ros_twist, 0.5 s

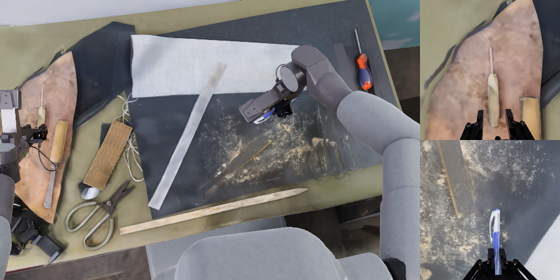R 437 -231 47, -6 13 -99, 95 32 -1, 7. L 518 432 77, 54 -7 -84, -18 -98 -3, 33. Camera 108 28 1301, 22 -5 -97, -21 -98 0

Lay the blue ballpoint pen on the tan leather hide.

right_twist: {linear: {x: 0.004, y: 0.126, z: 0.080}, angular: {x: 0.25, y: 0.15, z: -1.05}}
right_gripper: {position: 0.000}
left_twist: {linear: {x: -0.088, y: -0.224, z: 0.063}, angular: {x: -0.24, y: -0.06, z: 0.09}}
left_gripper: {position: 0.033}
